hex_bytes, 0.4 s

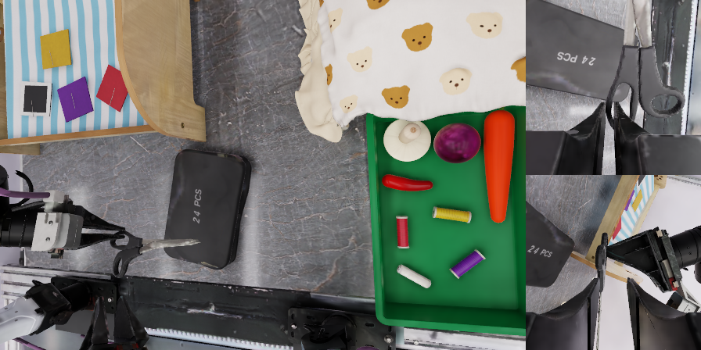R -370 416 -205, -67 50 55, -44 -86 25, 29. L -398 467 -98, 72 69 -12, 8 -25 -97, 7. Camera 675, -29 96 0, 96 29 0

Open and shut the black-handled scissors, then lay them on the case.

7FB7FD8057F980180CAAF81A7FE7E17C181083DFFF
